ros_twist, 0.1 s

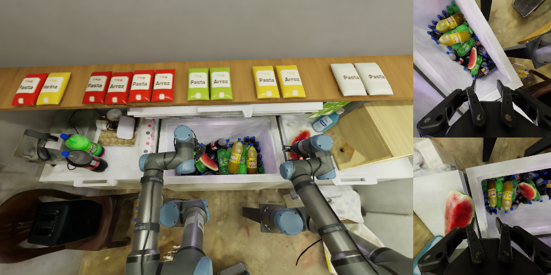R 390 -381 681, 18 -1 -98, 7 100 0, 54. L 334 223 716, 2 1 -100, -87 50 -1, 54. Camera 64 91 1627, 38 4 -92, 6 -100 -2

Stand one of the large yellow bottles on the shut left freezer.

right_twist: {linear: {x: 0.000, y: 0.000, z: 0.000}, angular: {x: 0.00, y: 0.00, z: 0.00}}
right_gripper: {position: 0.054}
left_twist: {linear: {x: 0.073, y: -0.265, z: -0.182}, angular: {x: 0.04, y: -0.08, z: -0.93}}
left_gripper: {position: 0.054}
